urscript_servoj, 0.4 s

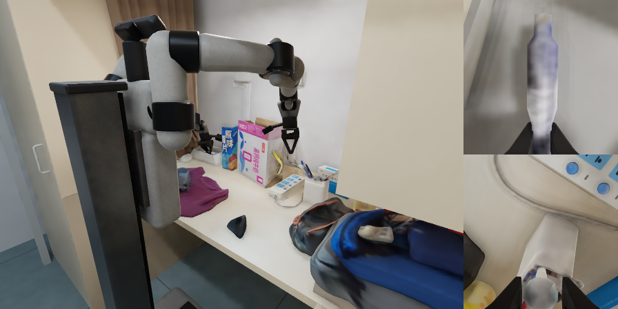R joints -84 33 -85 -71 -1 2 -80, 496 -196 206, -11 -19 -97, 88 44 -19, 21. L joints -43 27 -26 -42 -25 13 -59, 585 369 42, 23 -8 -97, -88 -44 -17, 8. Camera -359 -616 526, 71 61 -34, 65 -76 0
servoj([-1.4726, 0.5812, -1.4875, -1.2365, -0.0100, 0.0383, -1.3941]) # right
rq_move(195) # right
servoj([-0.7566, 0.4673, -0.4501, -0.7394, -0.4398, 0.2189, -1.0292]) # left
rq_move(233) # left

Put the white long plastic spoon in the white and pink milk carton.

servoj([-1.4857, 0.5699, -1.5185, -1.2217, 0.0042, 0.0359, -1.3718]) # right
rq_move(237) # right
servoj([-0.7373, 0.4587, -0.4329, -0.7338, -0.4448, 0.2057, -1.0107]) # left
rq_move(197) # left
